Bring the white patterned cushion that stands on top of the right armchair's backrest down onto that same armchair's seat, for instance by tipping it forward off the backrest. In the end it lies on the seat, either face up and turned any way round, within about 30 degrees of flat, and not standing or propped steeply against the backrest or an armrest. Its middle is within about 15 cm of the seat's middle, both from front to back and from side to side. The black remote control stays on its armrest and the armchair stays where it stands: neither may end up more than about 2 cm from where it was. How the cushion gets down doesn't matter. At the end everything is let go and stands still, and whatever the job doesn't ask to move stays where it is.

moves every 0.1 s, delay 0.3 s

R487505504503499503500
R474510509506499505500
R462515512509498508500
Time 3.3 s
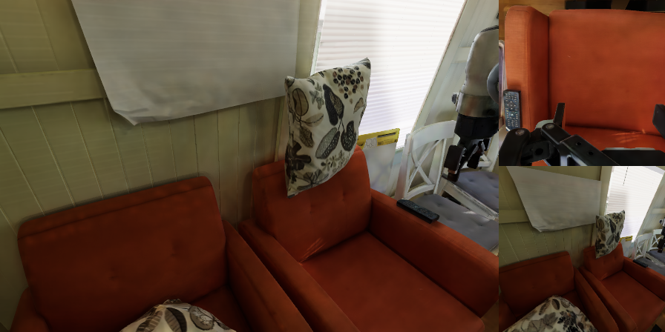C531 R641589390520598496414515451087e679491289

R454519511509499509500
R451520510509499510500
R451520511509499510500
R452519511510500511500
R452519511510500511500
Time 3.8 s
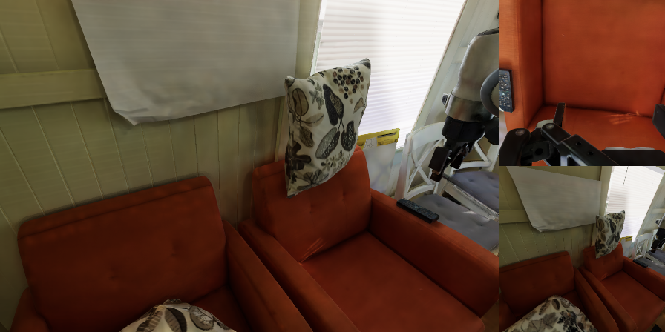C531 R633592394514599505415515449087e679491290

R452519511510500511500
R452518511509499511500
R452518511509499511500
R466513507506500508500
R467514508506500507500
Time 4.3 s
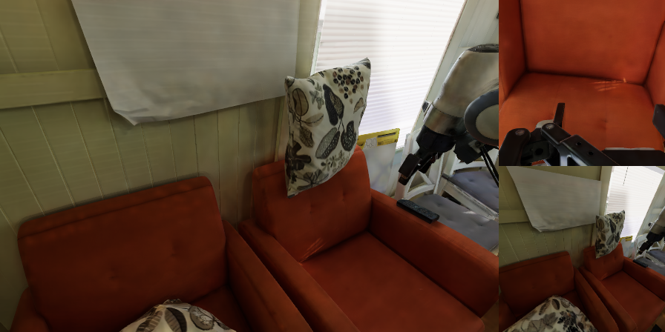C531 R614599400501598520415511448087e675490295

R464513510508500508500
R458515512510500509500
R456518513511499509500
R456520514511499509500
R457520516510499509500
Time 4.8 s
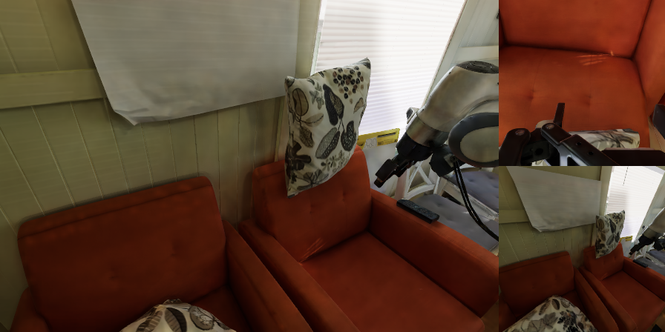C531 R600604404490595529415507448087e670490303

R471514514507499506500
R469512515507499507500
R467509518508499507500
R471506515507500507500
R469509515506500507500
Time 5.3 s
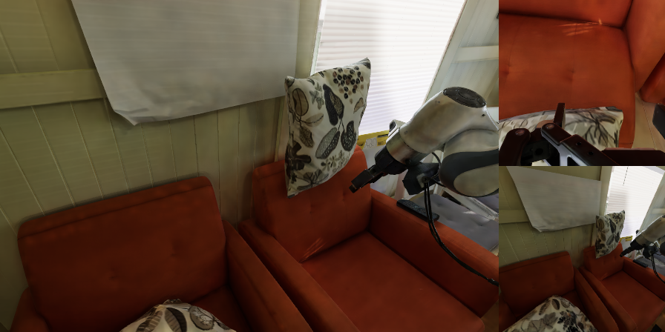C531 R586611407480590540416505447087e664491312

R474507513504499506500
R470507514505499507500
R476506513504499506500
R473507514505499507500
R470508514506499507500
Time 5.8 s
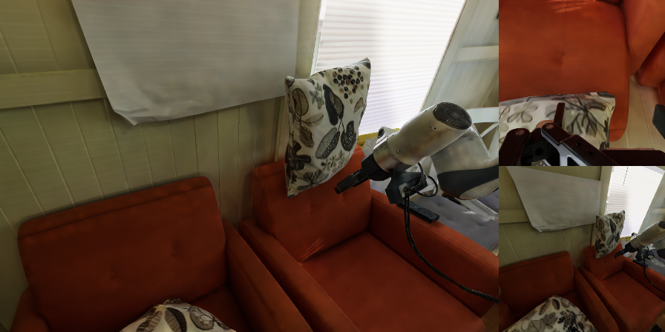C531 R576614411474584547416504446087e660493323

R468508513506499507500
R474506511504499505500
R477505511504499504500
R482504511504499503500
R484502510505500503500
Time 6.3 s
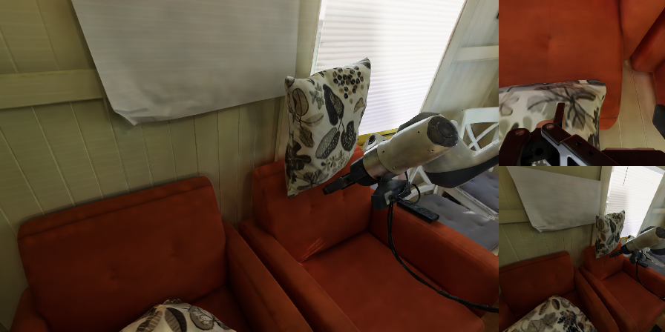C531 R567618414466578552417501445087e655497332

R485501508504500503500
R485501507504500503500
R485501506504500503500
R486501506504500503500
R487500506504500503500
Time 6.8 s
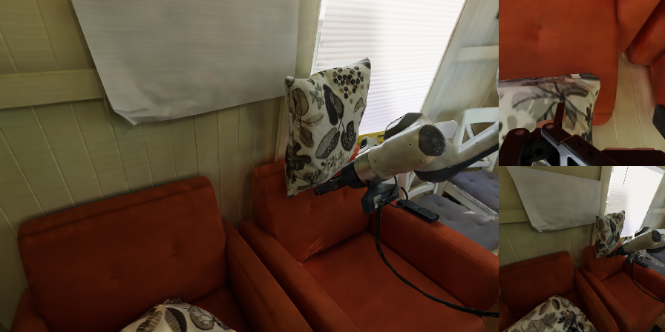C531 R561620416463576554417500444087e652500337

R490499505503500502500
R493498504
R495497503
R496497503
R497497503
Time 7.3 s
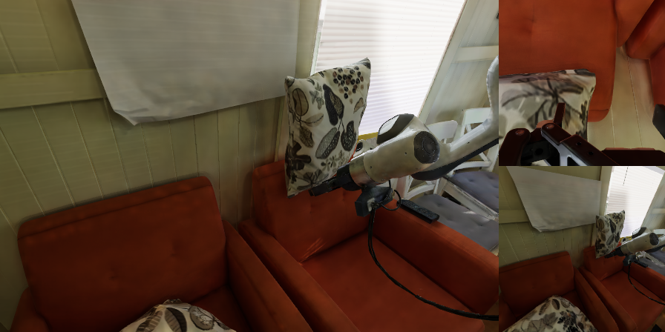C531 R558621417462573556418500443087e651502339

R497497502
R498499501
hold
hold
hold
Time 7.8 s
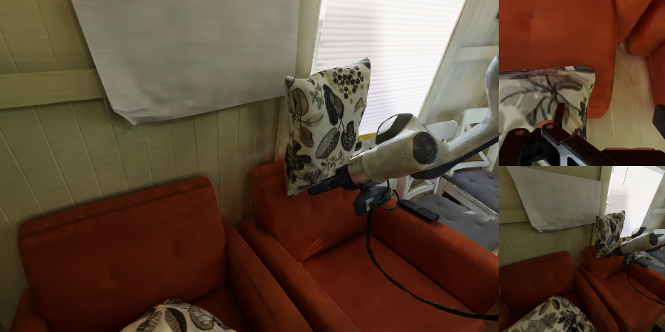C531 R557621418461572557417500443087e650502339

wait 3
R500510511
R499521522
R499522523
R497530528
R496533530
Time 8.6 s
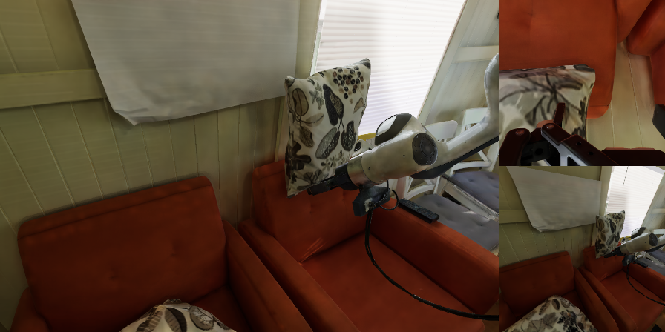C531 R557621419461572558417501444087e650503341

R495531530
R493531532
R490530533
R487522530
R485516526
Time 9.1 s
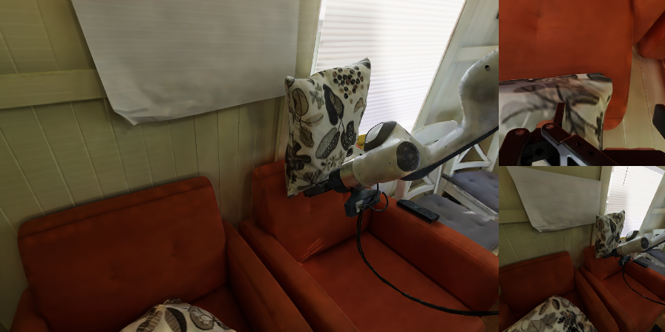C531 R557631429462572558417501444087e648510350

R484509521
R484503519
R483500517
R482499517
R483500516
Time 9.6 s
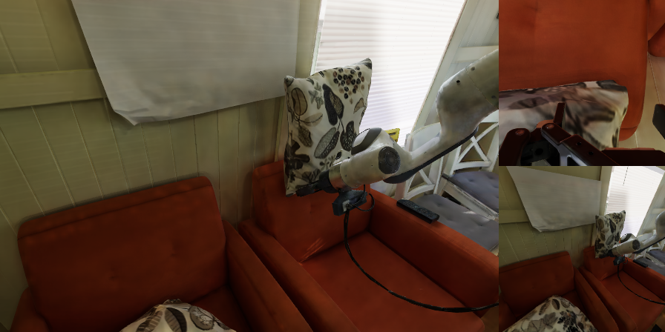C531 R554638439461571558417500445087e645519359

R485502514
R487502512
R491502508
R493501507
R493501507
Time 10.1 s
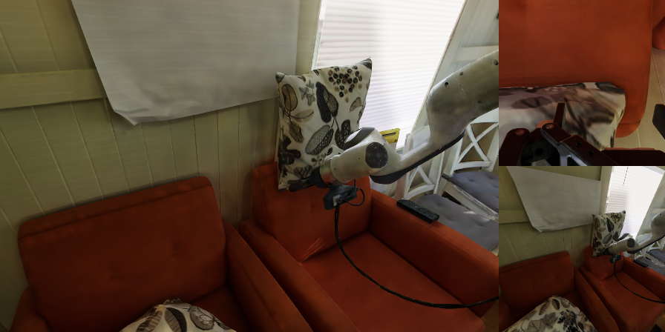C531 R548638445461571559417500445087e643524362

R493500507
R492500508
R493501507
R494501505
R496500504
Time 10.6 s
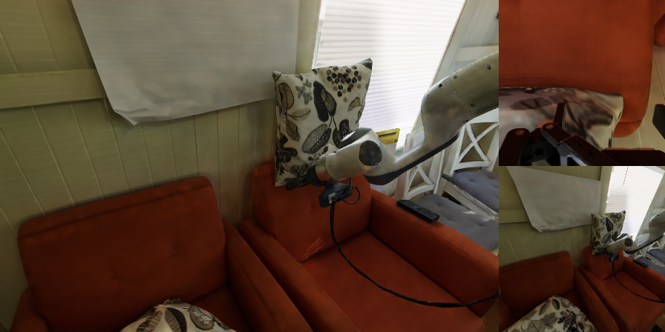C531 R545638447461571558417499445087e641526363

R497500503
R498499502
R499499501
hold
hold
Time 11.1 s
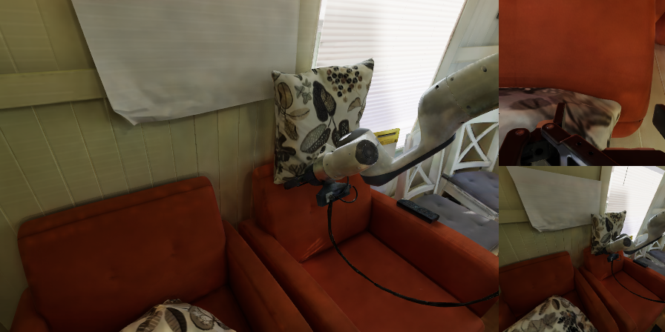C531 R544639449461571558417499445087e640528364

hold
hold
hold
hold
hold
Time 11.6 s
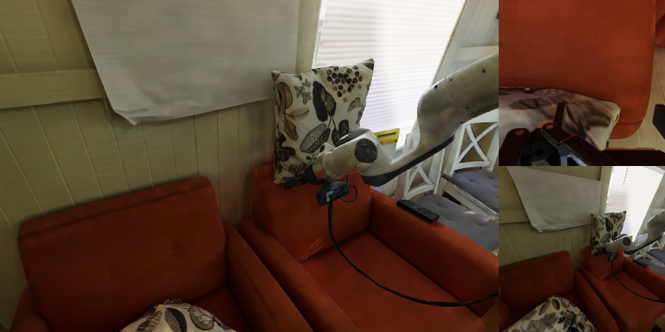C531 R544639449461572557417500444087e640528363

R509495491
R518491481
R528484471
R537478463
R534479467
R537468470500501501495
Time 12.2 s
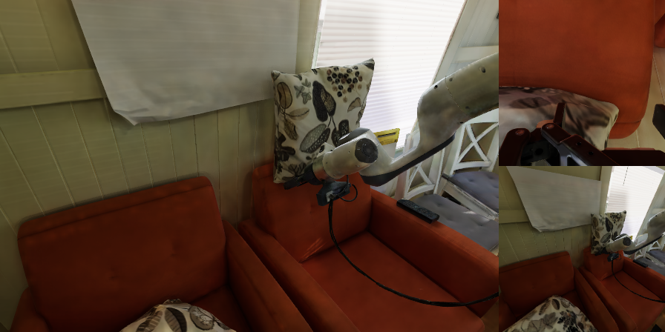C531 R544639448461572557418500443087e640527363

R538461473500502501495
R539446482501502501485
R540434489502503501490
R540426497503504501480
R540424501503504500490
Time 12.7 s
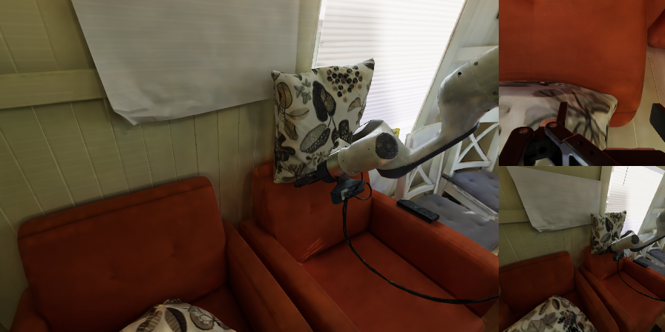C531 R552630442460572557418499443083e646517357

R539426502503504500481
R538429502502504500489
R537432501502504499481
R537434500501504499489
R537436498501503499481
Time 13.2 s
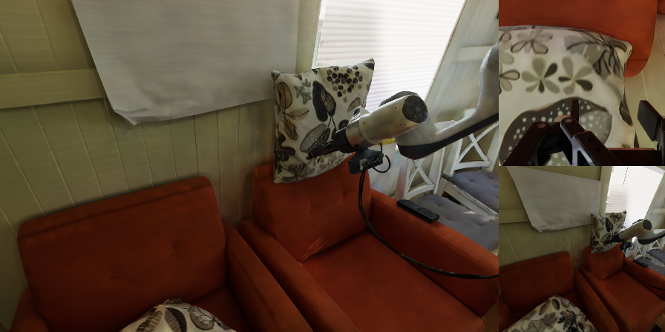C531 R561602448459568561416499445059e653505345

R535437496501503499490
R535437496501503498481
R535438497501503497490
R533439497501503497481
R530439497501503497489
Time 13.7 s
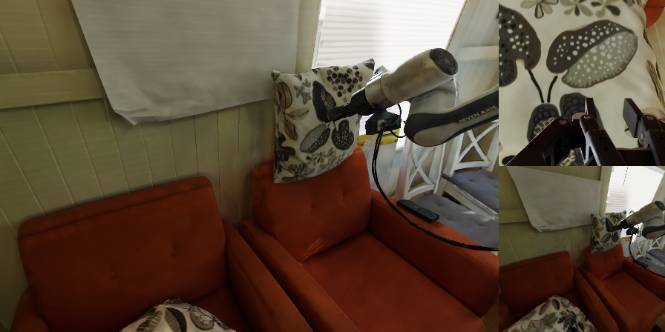C531 R570573456458563565414497449034e660497333

R528439499501503497481
R526437503501503498489
R523444504500503498484
R521452505500503499493
R514474501499502498494
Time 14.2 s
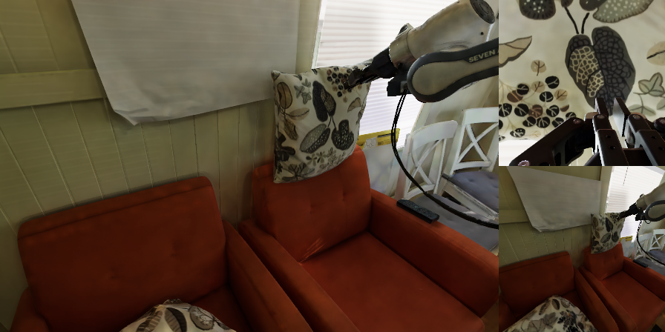C531 R580546460460560569413498451011e663492320

R508491497
R503504494497500498500
R502508492497500498500
R502509492497500498500
R502508492497500498500
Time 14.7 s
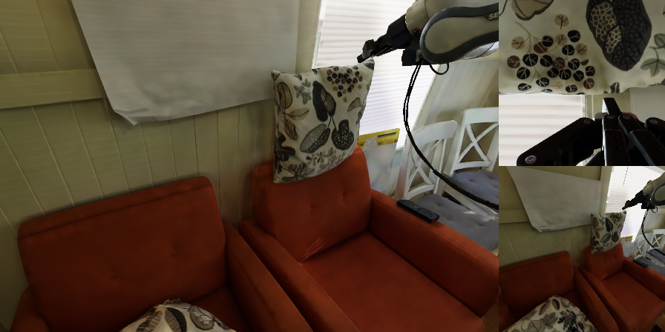C531 R585529464462558572411499454000e664491316

R502507493
R501504494
R501502494
R501501495
R501501496
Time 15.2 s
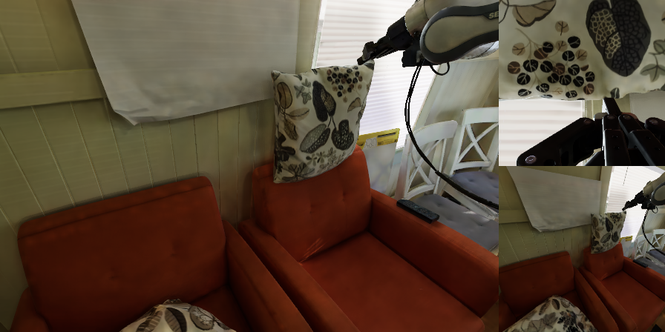C531 R586531463462560571412499453000e664491316

R502501497
R502501499
hold
hold
R501499502
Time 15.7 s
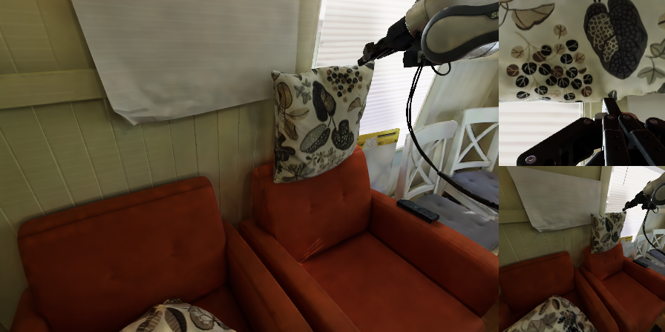C531 R585532461463561570412500453000e664491315

R500499502
hold
hold
hold
hold
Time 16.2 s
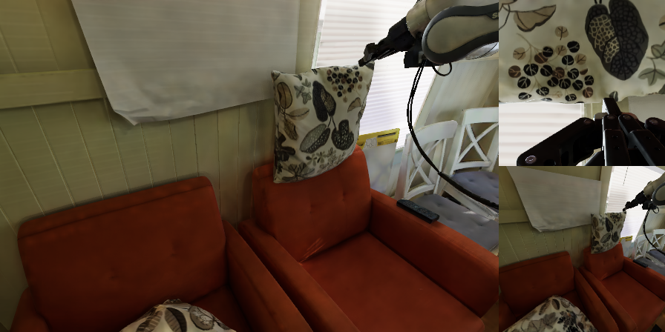C531 R586532461463561570411500454000e664491315

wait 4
R493499515
R487499528
R486499531
R481502541
R478505548498502500500
R475505554
R478504545
R476504546
R474505547
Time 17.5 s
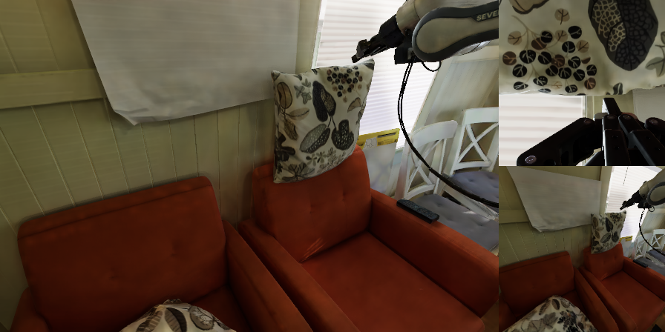C531 R582530470463560571412501453000e663493324

R473504550
R477505543
R477506546499502499500
R476507548
R474506552499502498500
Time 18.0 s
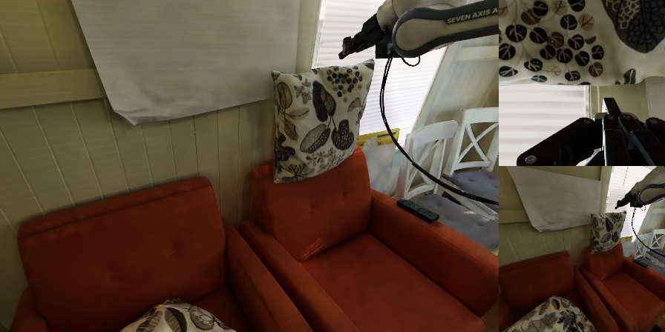C531 R576530482463561570412500453000e661499338

R477506544
R477512545
R477518546
R481526538
R484533529501501498500
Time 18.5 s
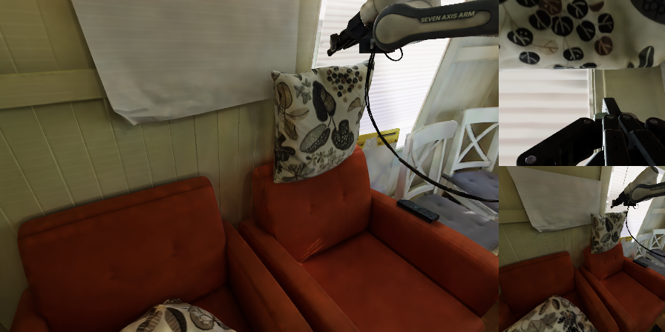C531 R569529497463562569412498453000e655510353

R491537514501501497500
R498536501501501496500
R505526485502501496500
R512520471502501496500
R519515459501502496500
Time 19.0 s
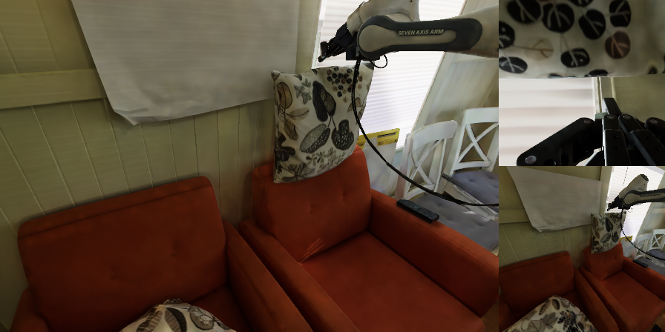C531 R565537506462563568411496454000e650520362

R526512451499503496500
R530511446498503496500
R531512444498503496500
R530514444498503497500
R528517444497502498500
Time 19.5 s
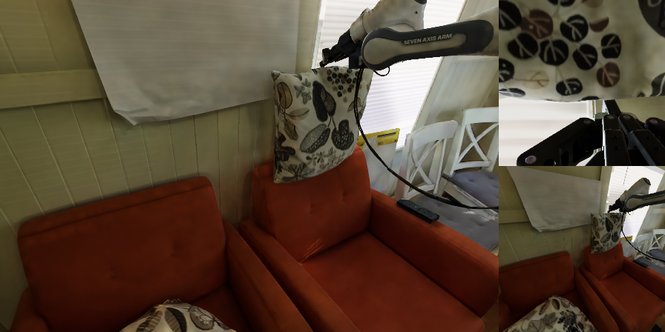C531 R567540499461560570412498453000e654513356

R526517444497502499500
R526517445497502499500
R526512444497501498514
R526506444497501498510
R521504457498501498510
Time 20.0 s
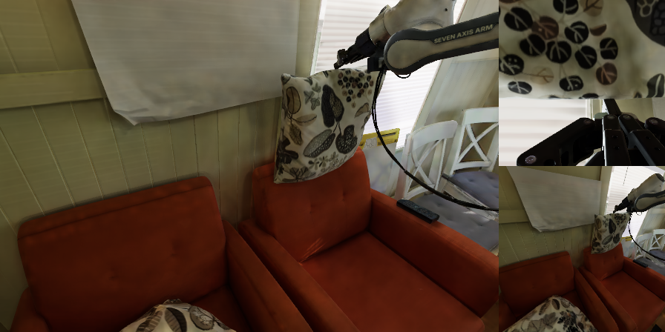C531 R576539484463560571411500454000e660500340

R523492455499501498527
R525482452499500499527
R528474446500500499540
R531469440500500498540
R532470439499501498540
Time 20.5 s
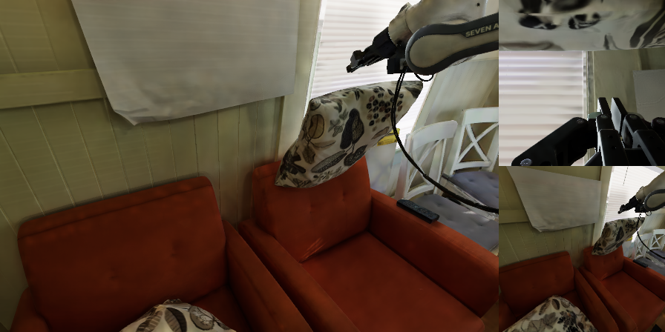C531 R582538470464562570411499455010e663494326

R532473442499501498540
R523484458498501499527
R515495474498501499515
R508504487
R503508495
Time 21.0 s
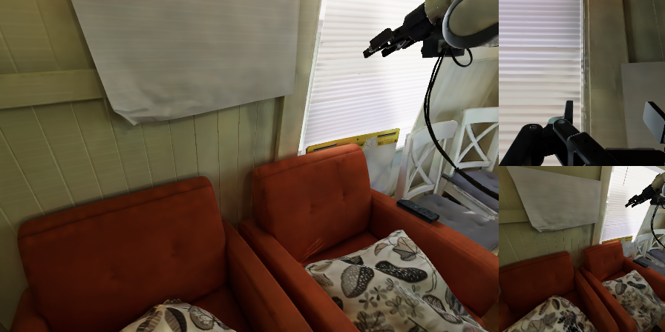C531 R591524451464561570411500454079e666490303

R502508498
R501506499
R501504499
R499502499
hold
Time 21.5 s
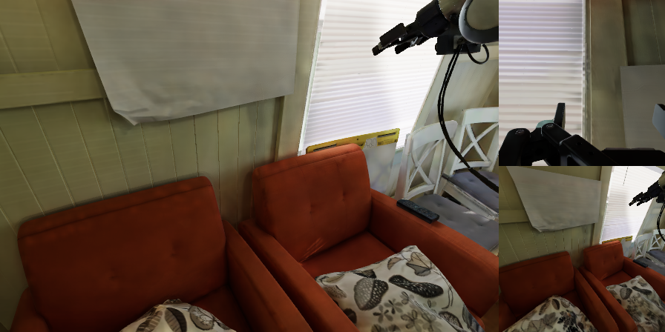C531 R594523447465562570411501455087e667490297

hold
hold
hold
hold
hold
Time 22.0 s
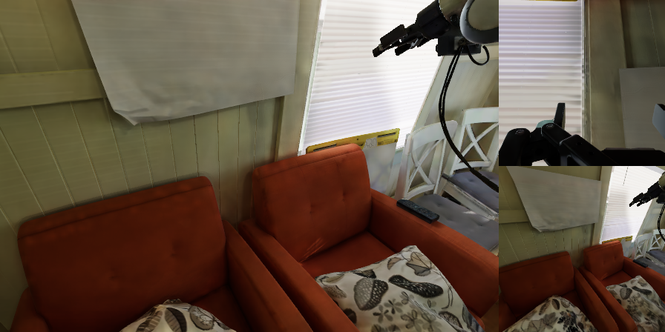C531 R594524446465563569411500455087e668490297

hold
hold
hold
hold
hold
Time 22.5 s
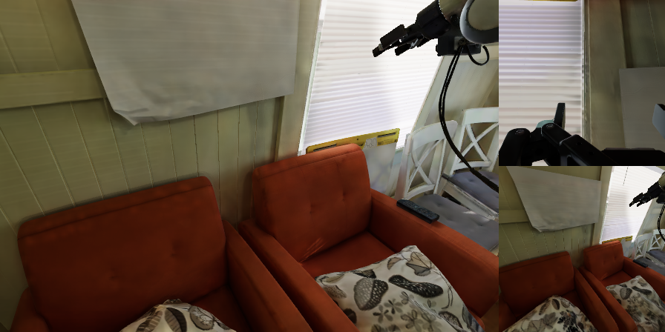C531 R594524446465563569411500455087e668490297

hold
hold
hold
hold
hold
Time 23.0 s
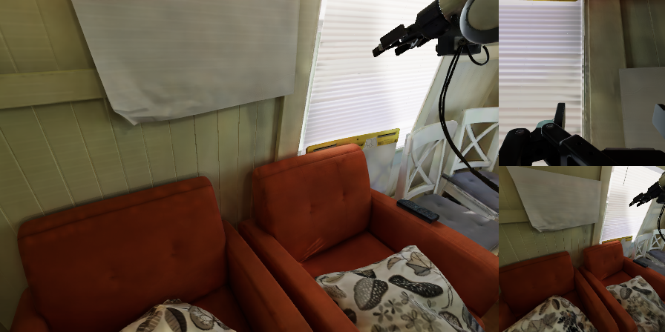C531 R594524446465563569411500455087e668490297

done
